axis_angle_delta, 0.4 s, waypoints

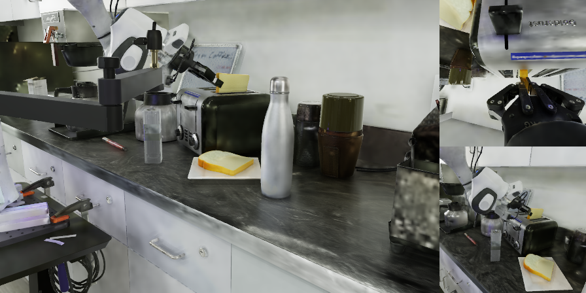R 619 -201 215, 79 -29 -54, 36 93 2, 12. Camera -230 -1085 332, 67 69 -25, 72 -70 0

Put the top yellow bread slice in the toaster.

position: 0.0 0.0 0.0; rotation: 0.02 0.99 0.12 0.1; gripper: 4.6
